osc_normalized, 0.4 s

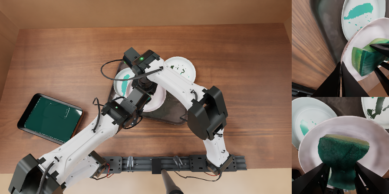R 323 41 94, -1 4 -100, -31 -95 -3, 47. L 232 79 97, 31 -14 -94, 82 -46 34, 3. Camera 61 32 794, 31 1 -95, -2 -100 -1

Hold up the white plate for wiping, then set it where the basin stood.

[-0.066, -0.079, -0.003, -0.006, 0.013, 0.253, 0.13, -0.003, -0.003, -0.001, 0.001, 0.000, 0.005, 1.00]
